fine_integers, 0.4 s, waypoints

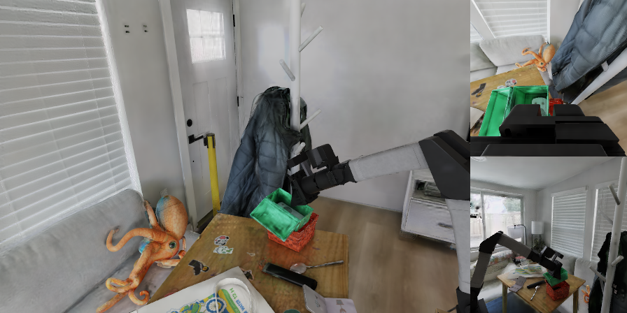R 476 -202 124, 79 -22 -57, -27 -96 0, 2. Camera 215 578 623, 49 -79 -36, -86 -50 -6
47589,-20227,12418,26452,-3606,13921,150

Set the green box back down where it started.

48181,-20405,12828,26295,-3664,14366,0
